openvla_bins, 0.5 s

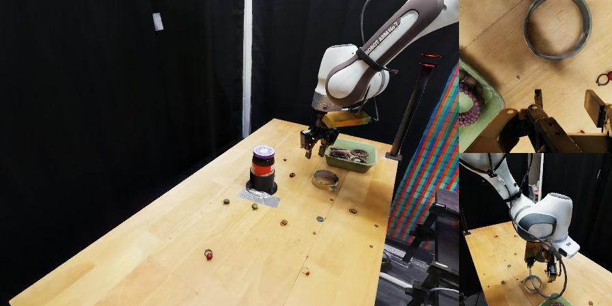R 296 6 814, -3 86 50, -95 12 -27, 51. Camera 484, -1 -87 -50

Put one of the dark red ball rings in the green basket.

92 148 124 129 127 128 147
